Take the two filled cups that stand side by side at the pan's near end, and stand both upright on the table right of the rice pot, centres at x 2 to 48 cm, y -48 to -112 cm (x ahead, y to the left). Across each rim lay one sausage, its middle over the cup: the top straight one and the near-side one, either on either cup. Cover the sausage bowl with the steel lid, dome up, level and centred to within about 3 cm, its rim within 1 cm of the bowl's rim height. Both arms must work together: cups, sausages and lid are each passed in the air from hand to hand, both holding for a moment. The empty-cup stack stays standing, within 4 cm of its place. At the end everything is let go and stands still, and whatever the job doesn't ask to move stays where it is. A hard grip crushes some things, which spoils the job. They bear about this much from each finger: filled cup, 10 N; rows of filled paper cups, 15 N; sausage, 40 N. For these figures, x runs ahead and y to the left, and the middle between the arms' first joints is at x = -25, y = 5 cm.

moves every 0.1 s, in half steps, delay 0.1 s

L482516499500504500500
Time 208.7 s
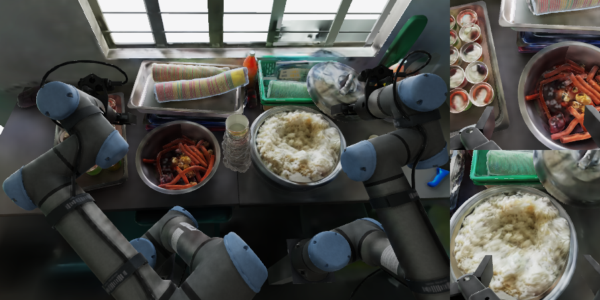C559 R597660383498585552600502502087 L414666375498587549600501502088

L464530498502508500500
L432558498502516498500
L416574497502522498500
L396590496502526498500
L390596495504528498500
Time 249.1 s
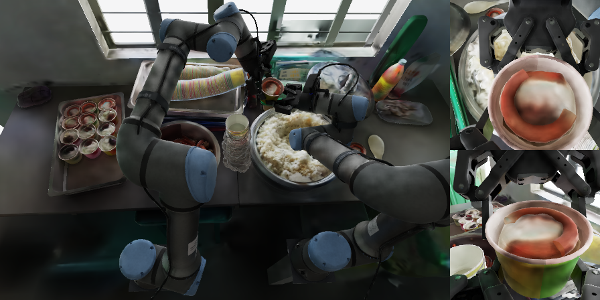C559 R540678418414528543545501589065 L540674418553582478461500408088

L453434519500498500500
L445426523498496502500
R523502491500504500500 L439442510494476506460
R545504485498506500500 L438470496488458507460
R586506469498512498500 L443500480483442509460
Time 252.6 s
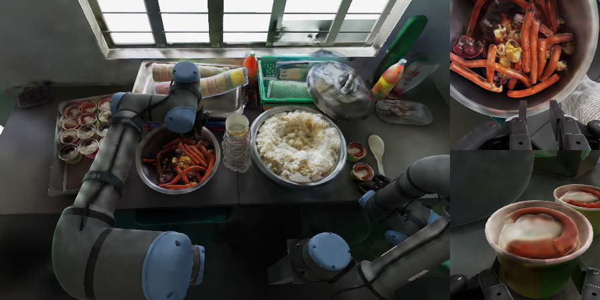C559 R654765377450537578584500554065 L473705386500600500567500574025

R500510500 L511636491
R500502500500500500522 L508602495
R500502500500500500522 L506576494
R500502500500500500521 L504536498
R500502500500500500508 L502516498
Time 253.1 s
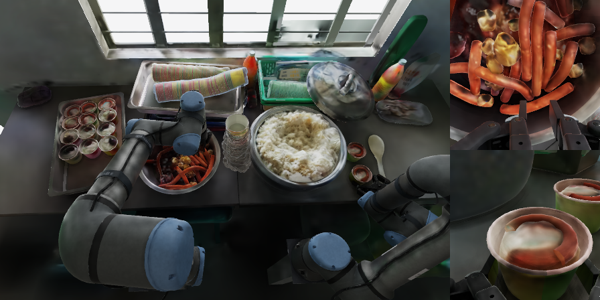C559 R654767377450537578584500554083 L475730384500600500567500574025

hold
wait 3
R509482487 L502526502
R518464473 L502550504
R522424469 L504582504
R519400477 L506592506500498500500
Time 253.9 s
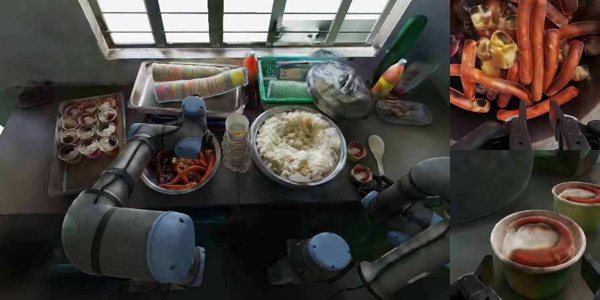C559 R656763375449537578584501554087 L475737385500600500567499574025

R510368497 L506584504
R505354510 L504564502
R499342522 L500546500
R497342522 L500542500
R480346527492500500500 L500526500500500500475
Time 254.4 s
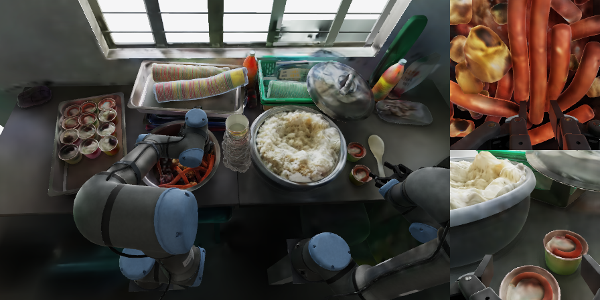C559 R658733375450537578584500554087 L476752386500600500567499575025

R464352532486500501500 L500512498500500500475
R429372542472498502460 L500500498500500500477
R409390547464496506460 L500500500500500500492
R381420553453496507460 L500478500500500500493
R370438554449496507467 L500454502500500500493
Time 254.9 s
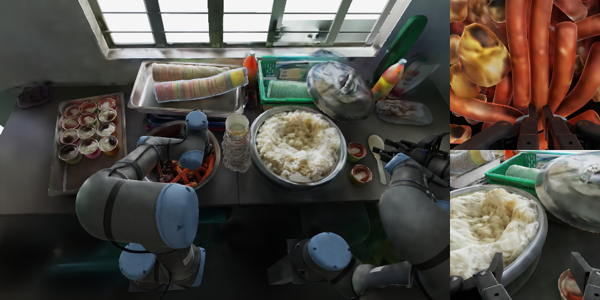C559 R644703384448550569583513554062 L476754386500600500567500575007

R360456556447496507481 L500418502
R360458554445496507492 L500400504
R358460553445496507500 L500384504500502498493
R358460553443496507500 L502384506
R358460553445496507500 L503374510502506492493
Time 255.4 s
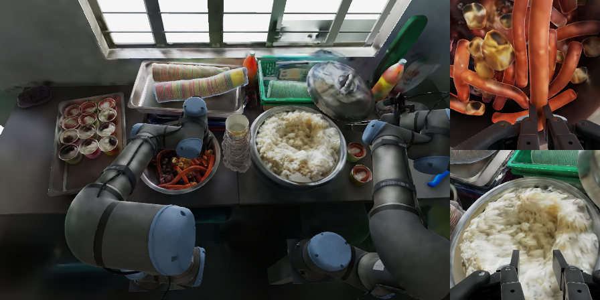C559 R613693396442570541580539545036 L476735386501600500567500574008

R358462553445498509500 L503368512505508488493
R359462551445496509500 L505356514505512482493
R358462553443496509500 L507352516505514480493
R358462553443496507500 L523352521507518476493
R358462553445496507500 L535356524508520472493
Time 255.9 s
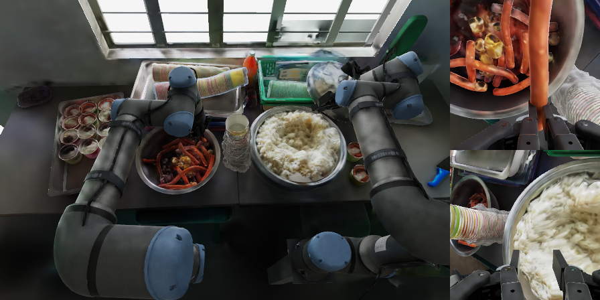C559 R581684408437577506576560525036 L477704389512599502572489569008

R369464548449496507500 L574382529510524467493
R379464545453496507500 L602404532510526463493
R408474534464498506500 L634450532510526463493
R430480526474498504500 L642474533508526464493
R467492512486500501500 L650498531508524466493
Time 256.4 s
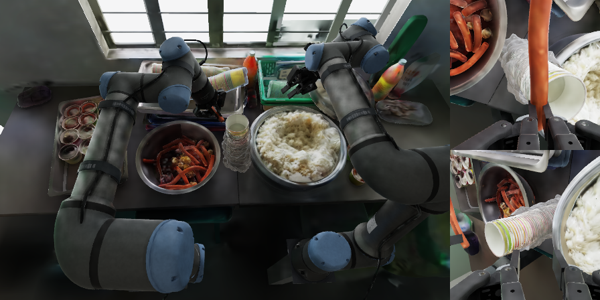C559 R555677418433571478572569504036 L498682396539592505577464553007

R486496505 L650498533510524467493
L652502531510524467493
L650502531510526467493
L641502529508524468493
L629502526508520470493
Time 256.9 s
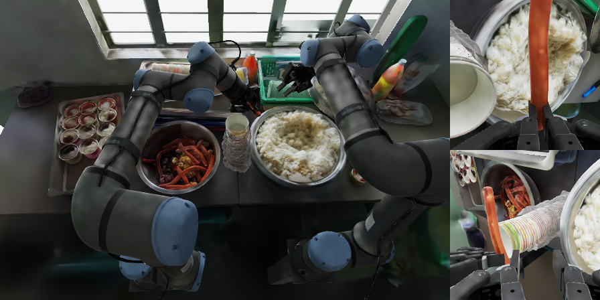C559 R552676420433570475572570501036 L532682403563578501573441535008

L595502520505514478493
L569502514505512484493
L532500508502506494493
L516500503
hold
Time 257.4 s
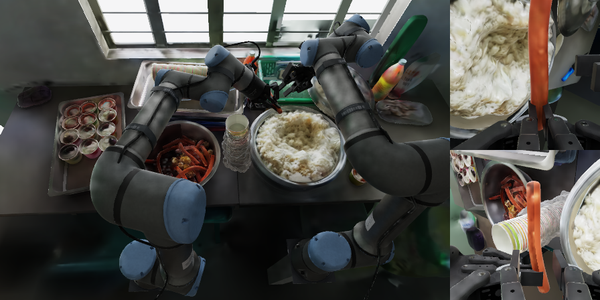C559 R552676420433570475572569501036 L549682407572569497567430525007

hold
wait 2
R490510495502498502500
R481522491502496502500
R471530486
R471530488502496502500
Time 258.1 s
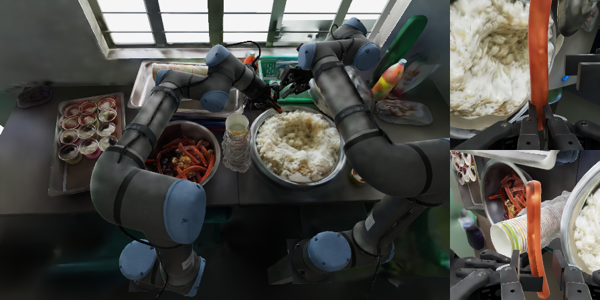C559 R549679419433569474571570502036 L549682407572569497567431525007

R475524488
R479520491
R488510495500500500464
R494504498500500500464
R500498500500500500466
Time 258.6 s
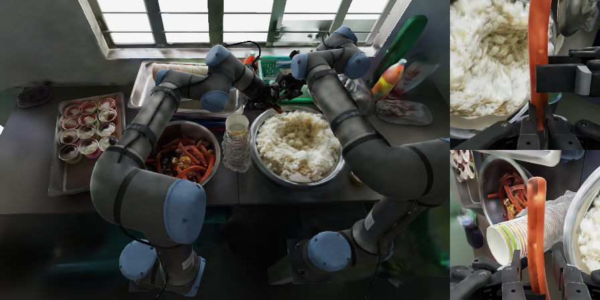C559 R545684417433569474571570504026 L549682407572569497567431525007

R500500500500500500481
R500498500500500500488
R500498500500500500488
R500498500500500500488
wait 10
L498500500500500500529
L498500500500500500529
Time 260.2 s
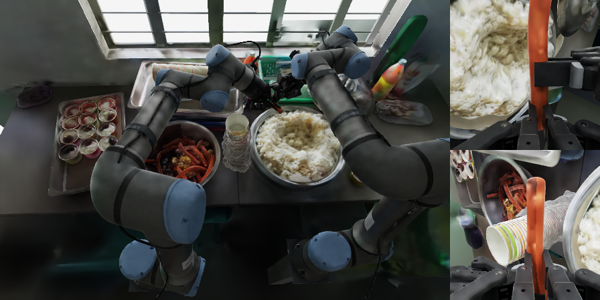C559 R545684417433569474571570504011 L549682407572569497567431525007

L498500500500500500529
L500500500500500500517
L500500500500500500506
hold
hold
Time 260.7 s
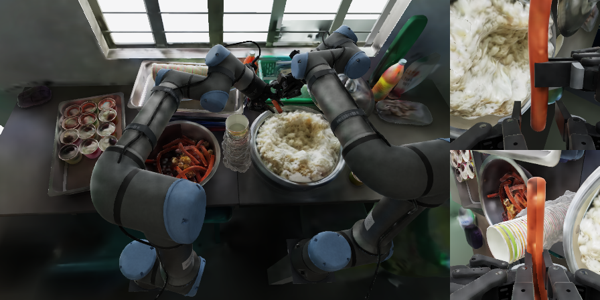C559 R545683417433569474571570504011 L549682407572569497567431525037

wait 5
L484486501
L468470500
R522500497498506496490 L434454492502510502500
R546500495499510490490 L415452481506518502500
R593502492497522480490 L396470460512536507500
R619504489498528474490 L395492445515546509500
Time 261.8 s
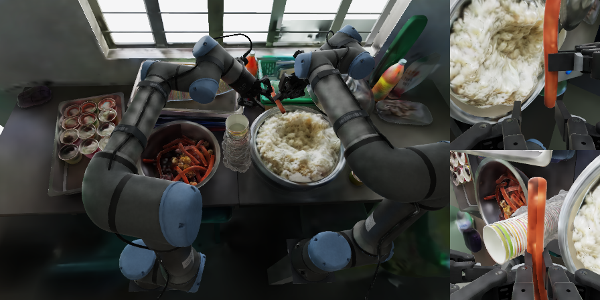C559 R550683416435572476574567500011 L537675404571570493570431519037

R645504487496536470490 L396506435519556513500
R653504485496536468490 L396508437519556513500
R659504486496536468490 L396508437519556513500
R659504484496536466490 L396510437517556511500
R657504484496538466490 L396514437517556511500
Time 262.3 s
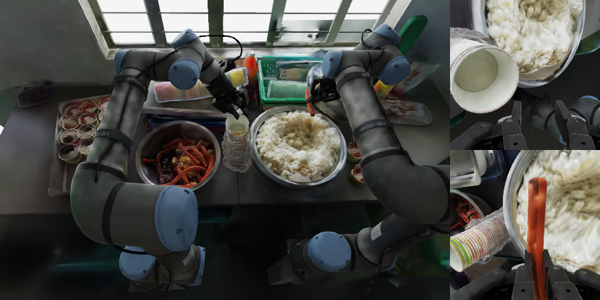C559 R582684413449585489585548477011 L514677390557579476576439478037

R657502484496538466490 L394516439517556511500
R657512486496538468490 L391526445519556513500
R657522486496536468490 L391534449517556513500
R649550487496534470490 L389548455517554513485
R641570487498532470490 L386556459517554513485
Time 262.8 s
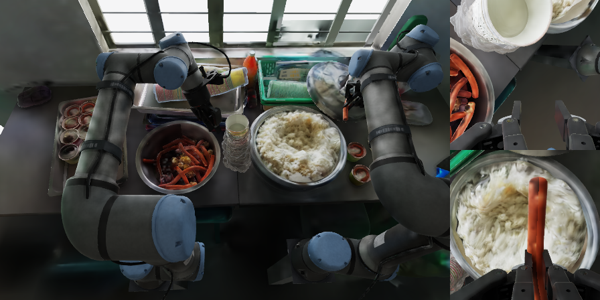C559 R617687410471596498584524451011 L489682377535587466563451439036

R623600488498530474490 L384576469517554511486
R609612489497526476490 L383586477517554511500
R593628490497522482490 L389602483515550511500
R587634491497520482490 L397606484515546511500
R577630491497518484490 L415620479511538509500
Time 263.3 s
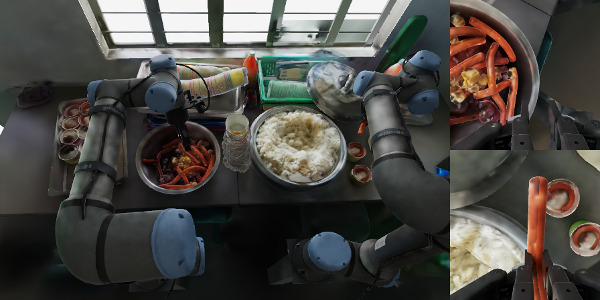C559 R643709407490600501575508434011 L463701371513594468535466413021

R571620490497516486490 L430628472510532507500
R553590491499512490490 L456626467508520504500
R538566494498510492490 L474618466506512502500
R518532497498506496490 L492588473
R510516499 L495566480
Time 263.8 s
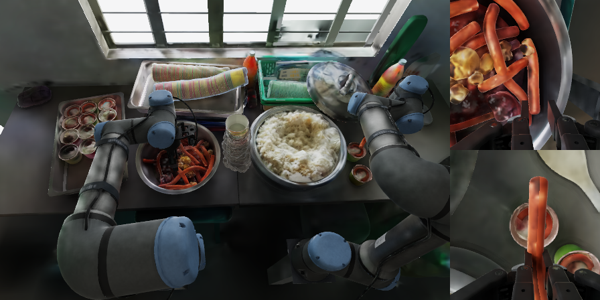C559 R655730406500600500568500427011 L451728365504596473519473406021

R502504498 L499530490
L498514496
R502504498
R502504498
hold
hold
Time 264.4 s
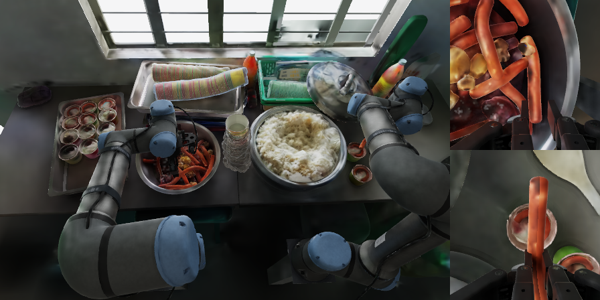C559 R656731406500600500567500426011 L451734363504596473519473406021

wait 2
R500518500 L500520494
R500538500 L501542488
R498566500 L499570480
R498580502 L499580478498498500500
R498578502 L499566480
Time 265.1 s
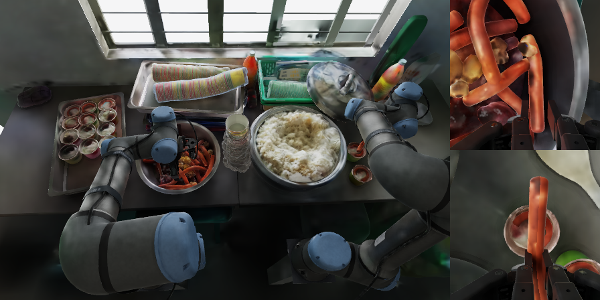C559 R656739406500600500567500426011 L451743361503596473519473406021

R498566502 L501546484
R498546502 L501530490
R498536502 L503528490
R498526502 L502526492
R498526500 L502526492
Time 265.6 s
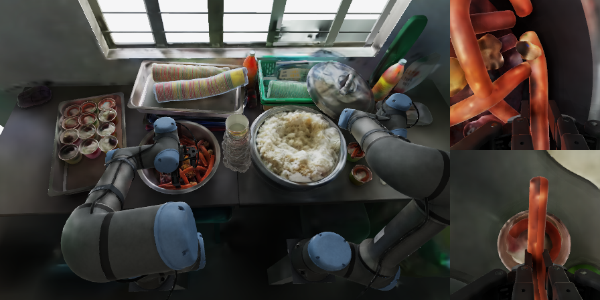C559 R656752406500600500567500426011 L451752358504596473520472406021

R498516502500498500525 L500516494
R498508502500498500525 L500508496
R498500502500500500525
R498500502500500500514
hold
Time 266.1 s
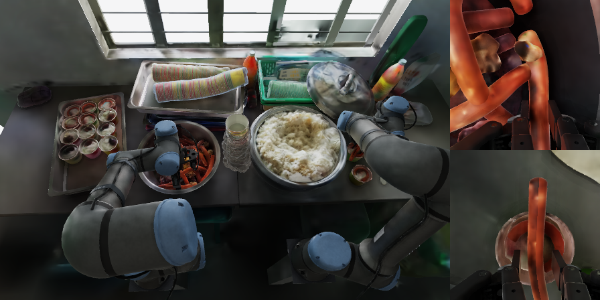C559 R656755406500600499568500426035 L451755357504596472520472406021

hold
hold
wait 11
R500474500 L500502500
R500450500 L500506498
R500408502 L500510498
